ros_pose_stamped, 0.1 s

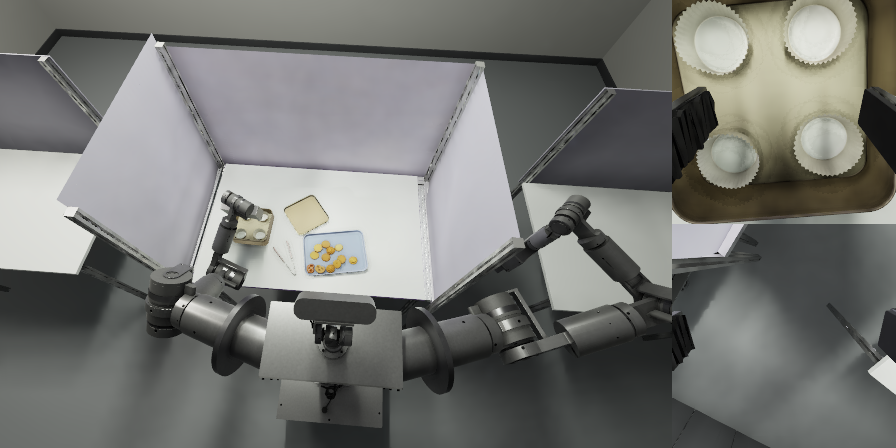R 291 -608 371, 1 0 -100, 64 -77 1, 96. L 537 446 104, 23 -4 -97, -12 -99 1, 72. Camera -146 -4 1428, 46 2 -89, 7 -100 1
right_pose: {position: {x: 0.2915, y: -0.6083, z: 0.3708}, orientation: {x: 0.940, y: 0.342, z: 0.006, w: 0.004}}
right_gripper: {position: 0.0960}
left_pose: {position: {x: 0.5372, y: 0.4465, z: 0.1037}, orientation: {x: 0.991, y: -0.060, z: 0.118, w: 0.013}}
left_gripper: {position: 0.0725}

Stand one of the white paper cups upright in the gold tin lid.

left_pose: {position: {x: 0.5681, y: 0.4241, z: 0.0914}, orientation: {x: 0.986, y: -0.078, z: 0.144, w: 0.013}}
